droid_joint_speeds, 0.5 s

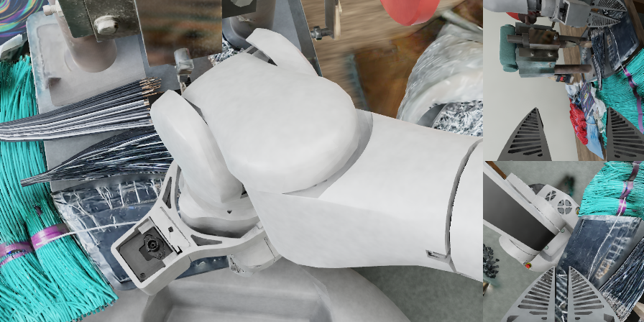R joints 10 -13 -121 -89 22 -25 56, 464 16 22, -1 1 -100, 73 69 0, 21. L joints 152 -16 -15 -163 81 -20 -25, 368 265 226, 94 0 -35, -35 1 -94, 119. Camera 301 -3 803, 30 2 -95, 10 -99 1

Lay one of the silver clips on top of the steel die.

[-0.02, 0.01, -0.01, 0.03, -0.01, 0.02, -0.01, 0.82, 0.00, 0.00, 0.00, 0.00, 0.00, 0.00, 0.00, 0.01]
